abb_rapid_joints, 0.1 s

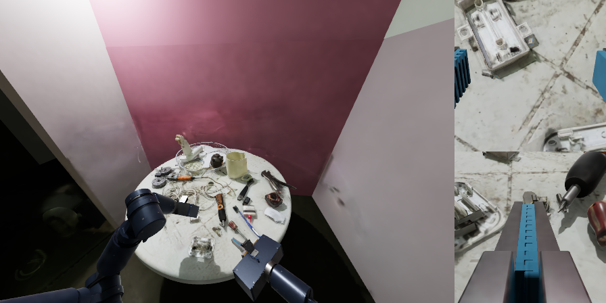R joints 98 -87 19 115 -26 -59 -145, 410 -29 108, 68 61 -41, 67 -75 0, 0. L joints -112 -102 142 -120 6 115 -38, 533 177 123, 49 -21 -85, -24 -96 10, 58. Torso joints 517. Base. Camera 142 -1 666, 88 1 -48, 1 -100 0
T_ROB_R: MoveAbsJ [98.3,-87.5,19.3,115.4,-25.5,-59.1,-144.9], vmax, fine, tool0;
T_ROB_R: g_MoveTo 0.0;
T_ROB_L: MoveAbsJ [-112.5,-102.4,141.6,-120.1,6.3,115.3,-37.9], vmax, fine, tool0;
T_ROB_L: g_MoveTo 57.7;
Set_torso [517.5];
Set_base [0.0,0.0,0.0];

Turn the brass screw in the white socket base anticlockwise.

T_ROB_L: MoveAbsJ [-117.3,-100.4,148.0,-116.0,-4.7,115.4,-46.8], vmax, fine, tool0;
T_ROB_L: g_MoveTo 56.2;
Set_base [-0.2,0.0,0.0];
